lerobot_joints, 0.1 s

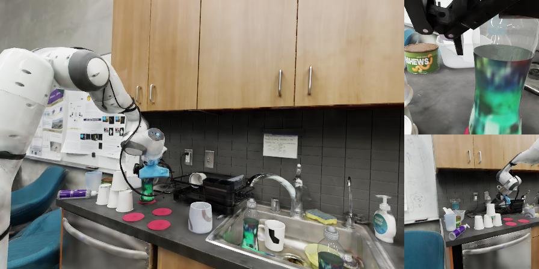R joints -22 15 31 -119 71 158 -103, 680 136 268, 51 53 -67, 73 -68 1, 88. Camera -163 -563 499, 91 41 0, 41 -91 4
{"j1.pos": -21.8, "j2.pos": 15.5, "j3.pos": 31.4, "j4.pos": -119.1, "j5.pos": 70.8, "j6.pos": 157.8, "j7.pos": -103.4, "grip.pos": 100}

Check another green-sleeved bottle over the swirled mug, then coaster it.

{"j1.pos": -22.4, "j2.pos": 14.0, "j3.pos": 31.3, "j4.pos": -120.1, "j5.pos": 70.9, "j6.pos": 156.7, "j7.pos": -103.3, "grip.pos": 100}
